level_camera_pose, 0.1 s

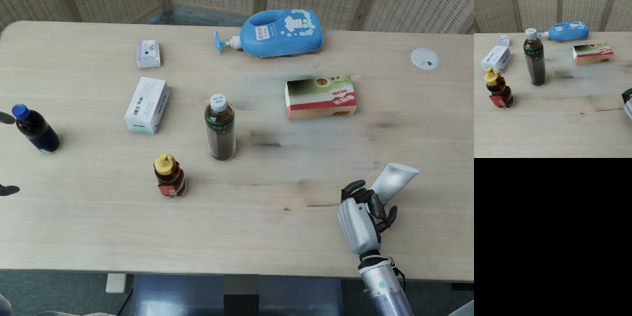R 291 759 289, 55 61 56, -71 0 70, 69, tips -46 80 124, -60 138 133, -60 81 85, -71 68 75, -75 71 47. L -371 578 291, 40 82 41, -10 -41 91, 99, tips -9 65 137, 0 155 137, 8 93 80, 28 73 79, 49 83 86. Camera 834, 0 89 45, 100 0 0
R573690322555561556429500570069t500500500i500500500m500500500r500500500l500500500 L407644323540582541490459591099t500500500i500500500m500500500r500500500l500500500

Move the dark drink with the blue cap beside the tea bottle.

R573689322556561556429499571077
